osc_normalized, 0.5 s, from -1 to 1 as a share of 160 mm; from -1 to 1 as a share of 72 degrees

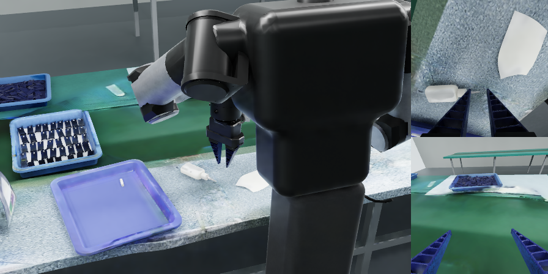R 541 -212 139, 95 15 -27, 15 -99 -3, 103. L 319 68 60, 0 -2 -100, -84 -54 1, 30. Camera -875 506 888, 82 -26 -50, -30 -95 0

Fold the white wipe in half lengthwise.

[0.000, 0.000, 0.000, 0.000, 0.000, 0.000, -1.00, -0.078, -0.361, -0.016, 0.005, -0.003, -0.135, 0.43]
